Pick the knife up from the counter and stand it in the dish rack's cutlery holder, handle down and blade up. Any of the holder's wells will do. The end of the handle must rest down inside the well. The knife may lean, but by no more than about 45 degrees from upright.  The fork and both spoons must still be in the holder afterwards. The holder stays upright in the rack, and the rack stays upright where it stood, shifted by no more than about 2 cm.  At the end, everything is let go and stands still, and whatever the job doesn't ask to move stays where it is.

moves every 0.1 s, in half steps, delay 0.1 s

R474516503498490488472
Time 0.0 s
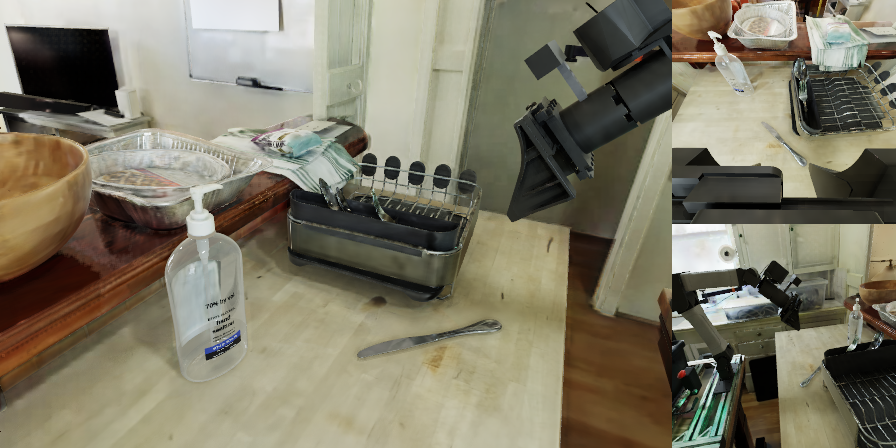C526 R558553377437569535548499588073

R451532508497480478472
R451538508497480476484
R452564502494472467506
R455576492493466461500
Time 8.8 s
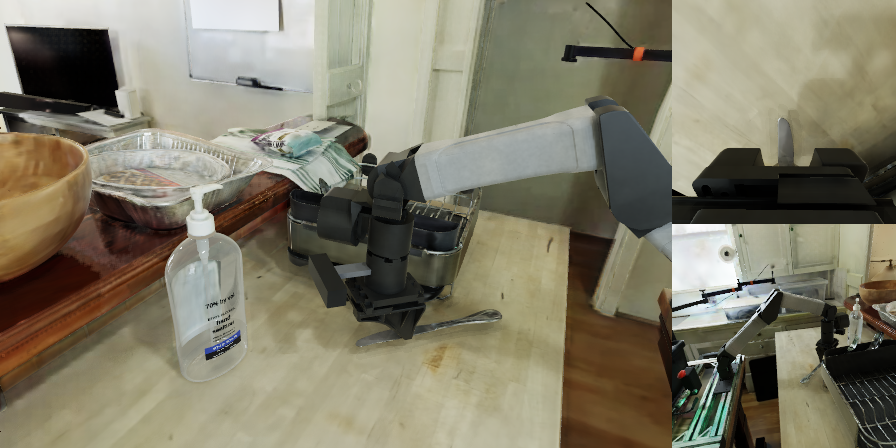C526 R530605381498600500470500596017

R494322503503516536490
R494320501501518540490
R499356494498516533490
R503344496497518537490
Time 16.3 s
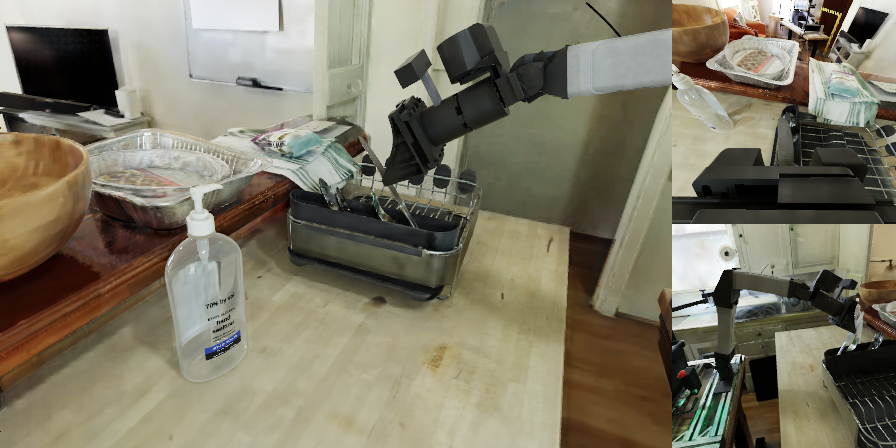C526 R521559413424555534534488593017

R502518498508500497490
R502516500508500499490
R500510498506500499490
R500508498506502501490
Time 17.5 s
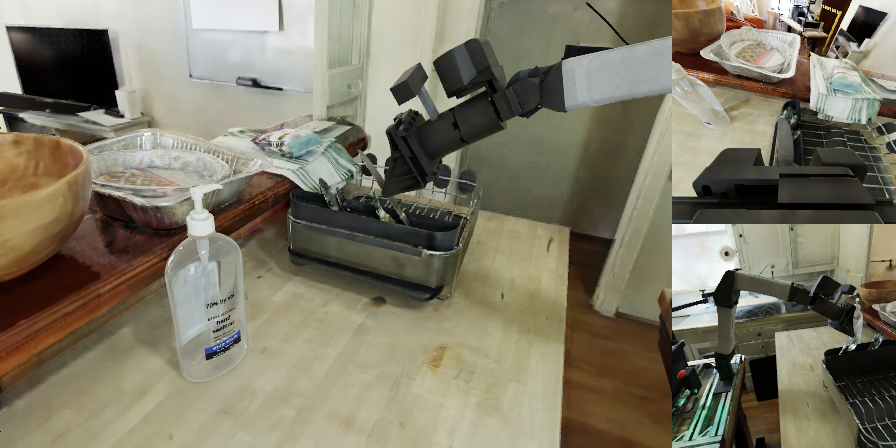C526 R521563412425556536534485593017

R500488500
R502490500
R502490498
R502492498
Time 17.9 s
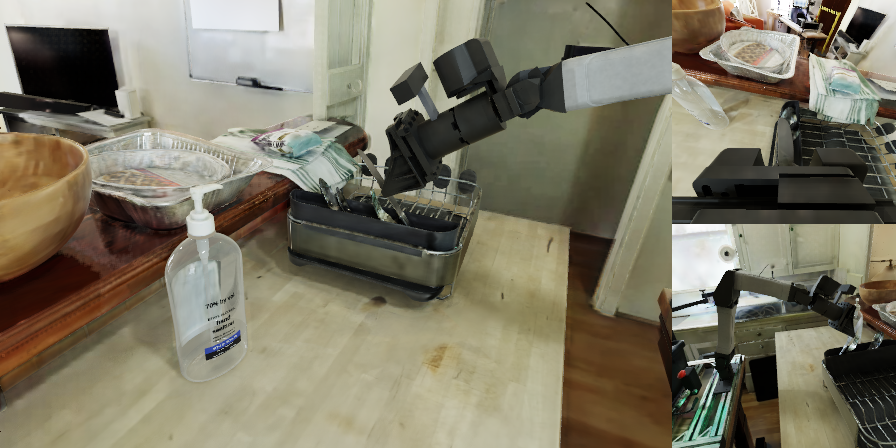C526 R521563413425555537534485593017

R500492498
R500496500500498500529
R500500500500498500529
R500502500498500500527
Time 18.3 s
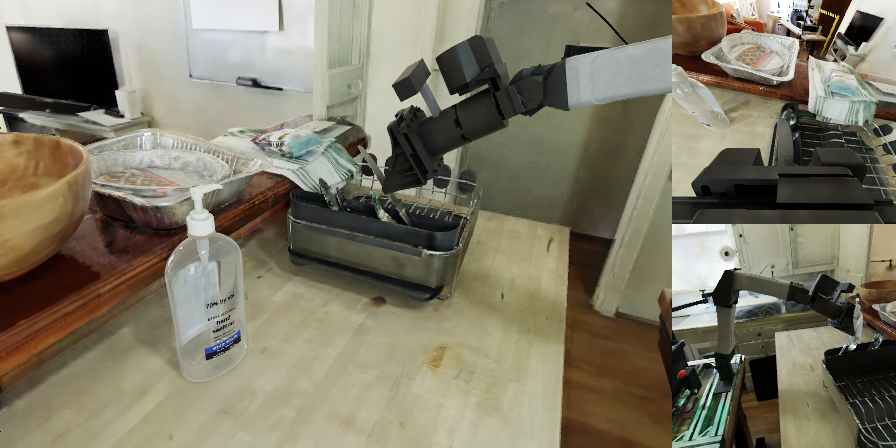C526 R521562413425554537534484593039

R502502500498500498506
R502506500
R502506500
R502506498
R502506500
R523482489
R542458480
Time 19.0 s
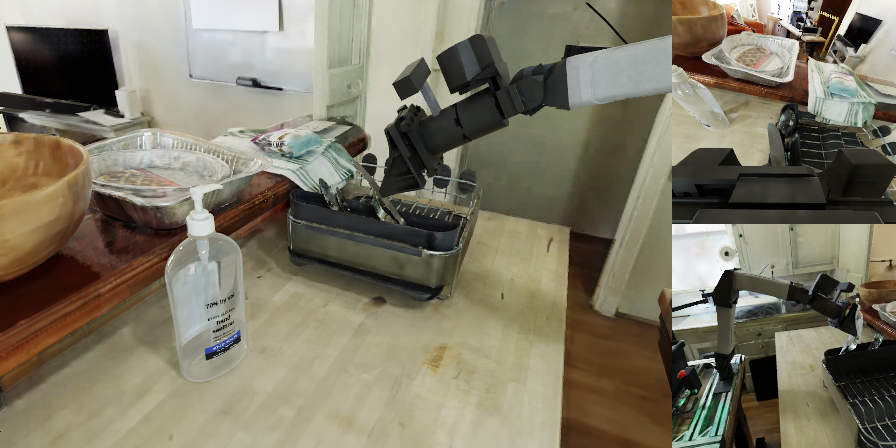C526 R521561413425554537534484593046

R555416473
R558384468
R542412479
R527454488
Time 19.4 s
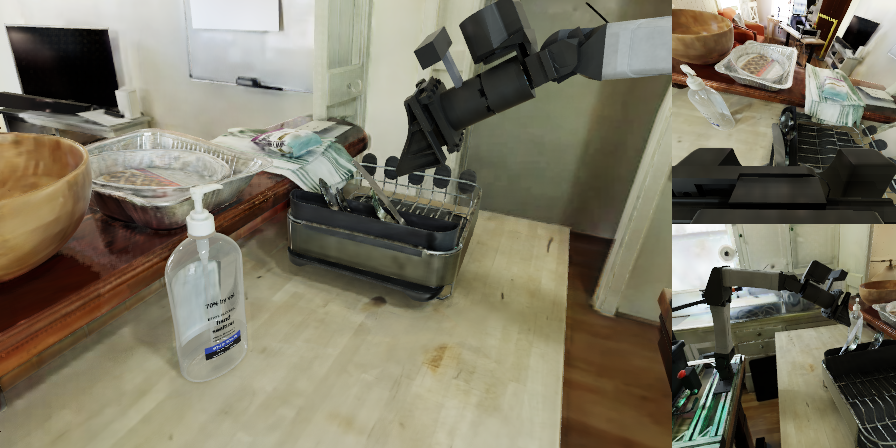C526 R526548409424552538535484592046

R519508491493498493500
R513538494490498487500
R509536495491498489500
R506530497493498493500
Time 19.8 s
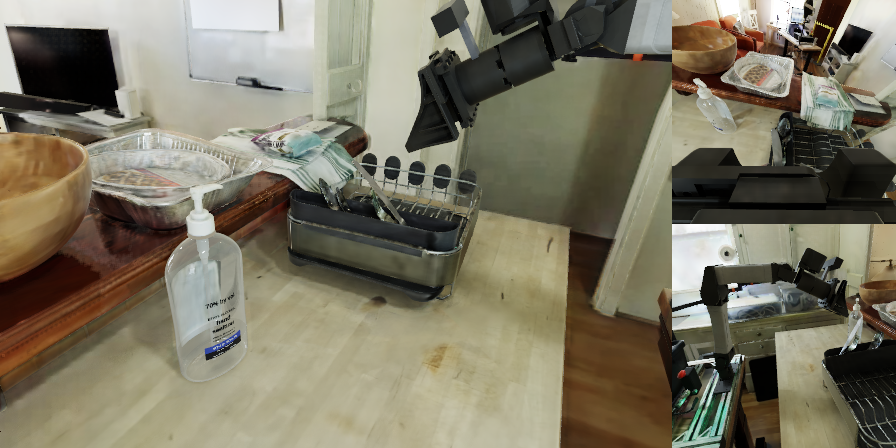C526 R529542408423552538535483592046

R500522500495498495500
R496518501
R496516501
R496512502
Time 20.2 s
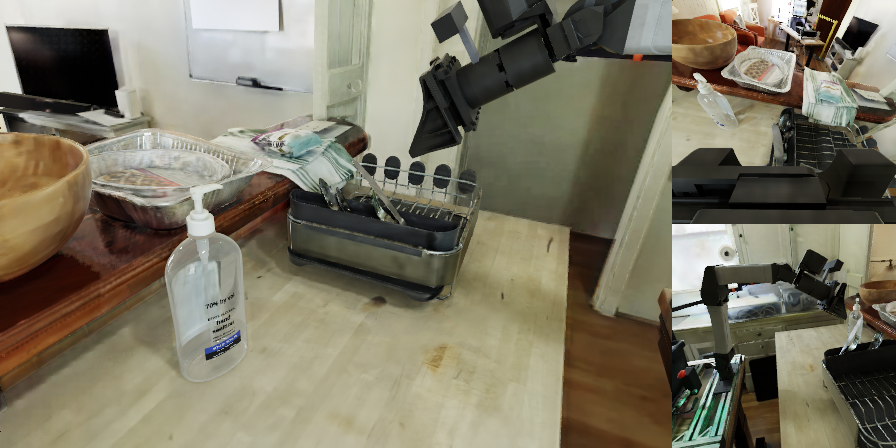C526 R530544408425554537534484593046

R496506501
hold
hold
hold
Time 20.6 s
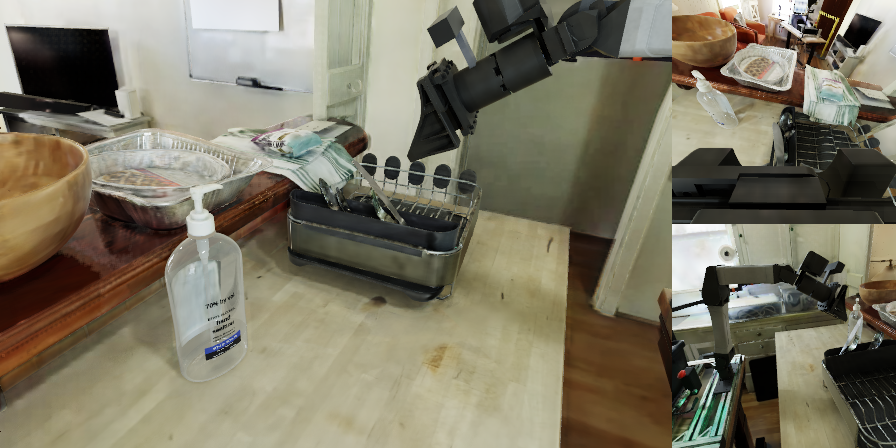C526 R529545408425555536534485593046

hold
hold
hold
hold
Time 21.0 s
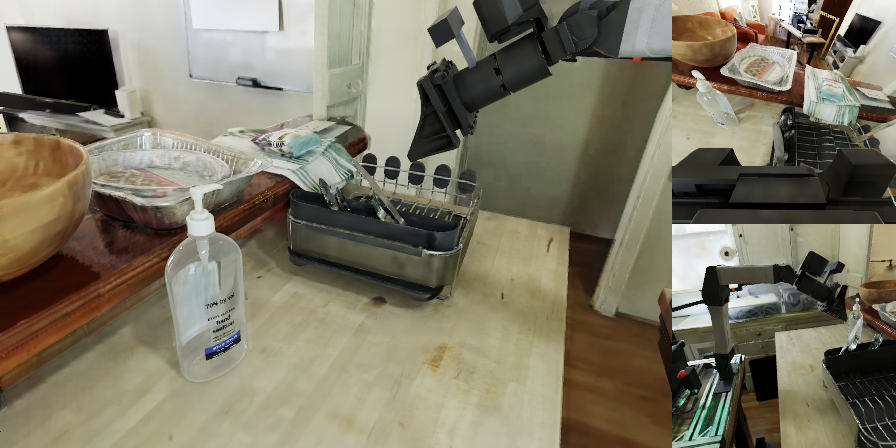C526 R529545408425555536534485593046

hold
hold
hold
hold
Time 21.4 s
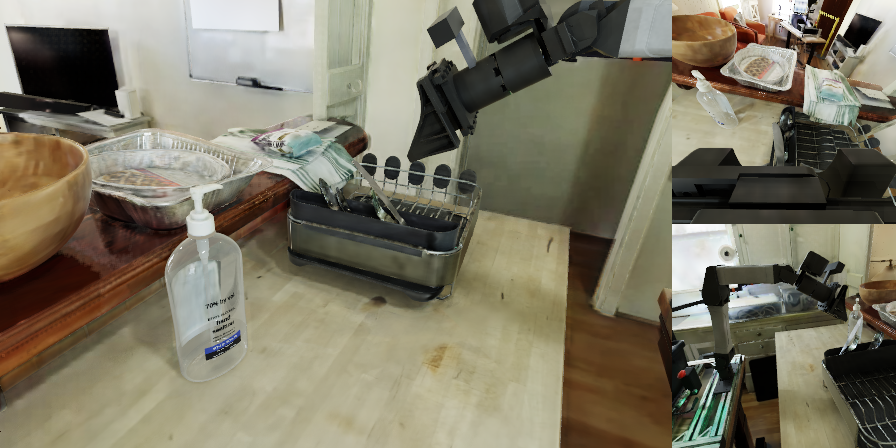C526 R529545408425555536534485593046

hold
hold
hold
hold
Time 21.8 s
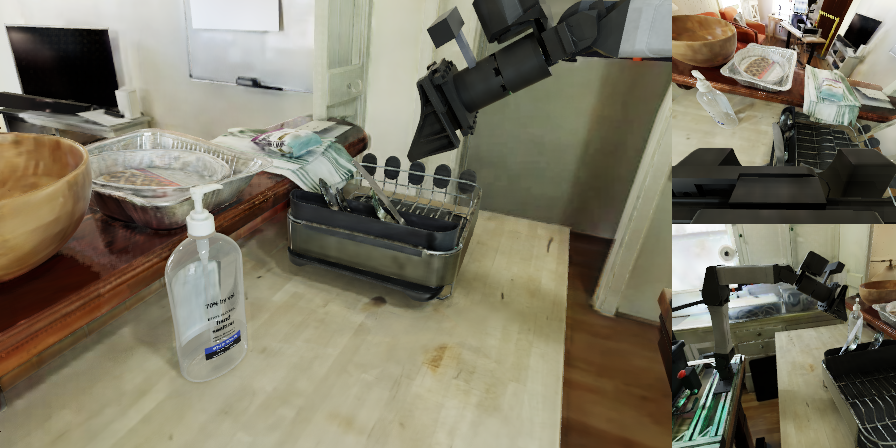C526 R529545408425555536534485593046

done
